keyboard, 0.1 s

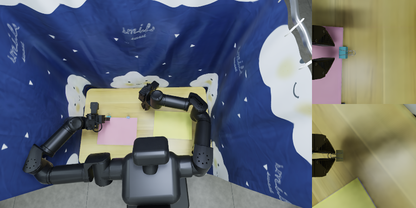R -97 1197 338, -13 98 -16, 79 0 -61, 10. L -396 1198 253, 0 98 21, 100 0 0, 24. Camera 1273, -1 96 29, 100 1 0

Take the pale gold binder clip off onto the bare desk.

R> a11 w11 e1 x10 L> x2
